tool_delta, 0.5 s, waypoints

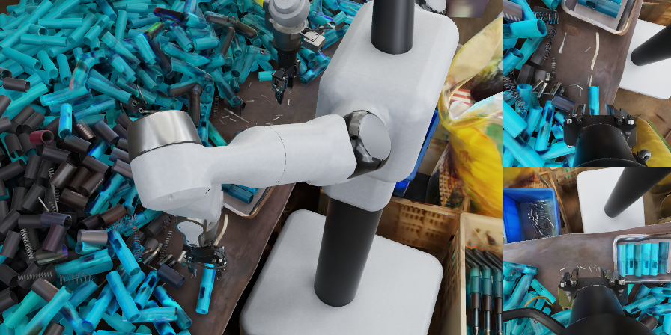R 94 1093 1129, 0 100 1, -52 1 -86, 49. L -98 1162 620, 1 100 2, 99 -1 -13, 50. Camera 1217, 0 78 63, 100 0 0

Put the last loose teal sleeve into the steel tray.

R500500500500500500501 L498498533501498500499
